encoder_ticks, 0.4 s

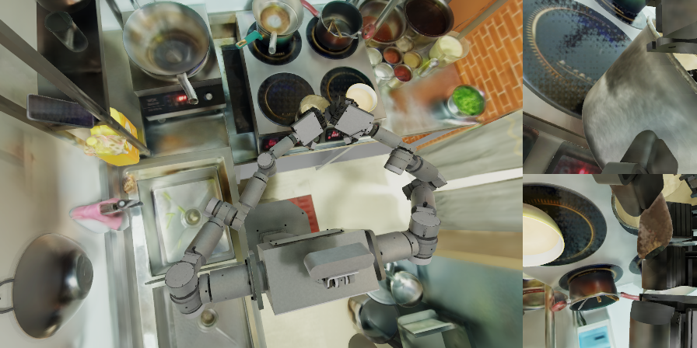R joints -54 50 -136 128 33 -28 146, 540 -263 540, 66 -26 -70, -70 -56 -45, 0, tips -62 -83 120, -60 -94 118, -31 -92 94, -6 -90 63. L joints -134 -119 -67 36 -109 -28 -38, 545 -168 427, 36 -8 -93, 72 -60 34, 0, tips -58 103 102, -55 109 108, -26 117 109, -11 105 31. Camera 169 217 1399, 19 -13 -97, -18 -98 10
1429,2612,506,3502,2421,1731,3706,0,-62,-83,120,-60,-94,118,-31,-92,94,-6,-90,63,519,693,1291,2458,805,1729,1616,0,-58,103,102,-55,109,108,-26,117,109,-11,105,31

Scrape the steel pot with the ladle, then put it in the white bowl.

1580,2591,442,3431,2577,1709,3672,0,-62,-84,120,-60,-94,118,-31,-93,94,-6,-90,63,517,697,1286,2465,796,1704,1621,0,-59,103,101,-55,109,109,-26,116,109,-11,105,31
